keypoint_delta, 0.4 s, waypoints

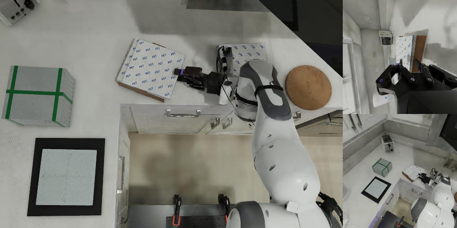R 85 911 361, -89 31 32, 29 95 -10, 46. Camera 990, 6 97 23, 100 -6 0

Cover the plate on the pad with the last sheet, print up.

R501498499501504500498495501
